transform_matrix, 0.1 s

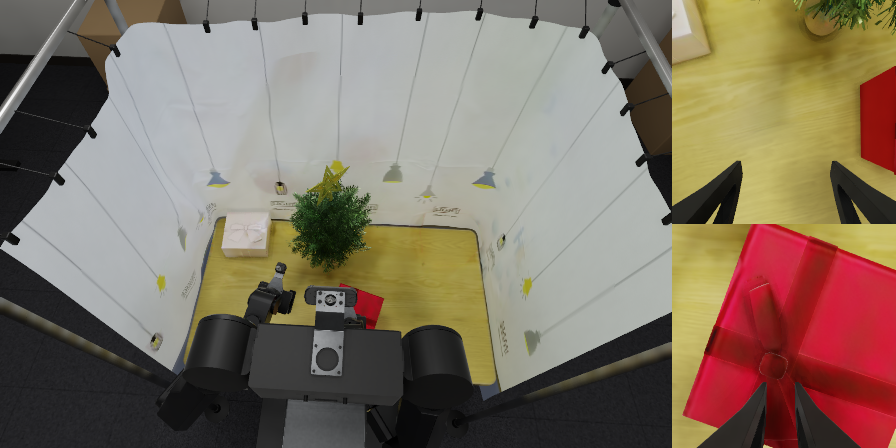R 226 -38 144, 50 5 -87, 7 -100 -2, 19. L 277 169 207, 48 -12 -87, -25 -97 0, 63. Camera -162 -22 1380, 51 3 -86, 6 -100 0
right matrix: 0.865 0.071 0.497 0.226 0.053 -0.997 0.050 -0.038 0.500 -0.017 -0.866 0.144; gripper: 0.019
left matrix: 0.838 -0.250 0.485 0.277 -0.217 -0.968 -0.124 0.169 0.501 -0.001 -0.866 0.207; gripper: 0.063

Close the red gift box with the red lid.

right matrix: 0.862 0.084 0.499 0.227 0.069 -0.996 0.049 -0.036 0.502 -0.008 -0.865 0.139; gripper: 0.007
left matrix: 0.838 -0.250 0.486 0.277 -0.217 -0.968 -0.123 0.169 0.501 -0.002 -0.865 0.207; gripper: 0.064
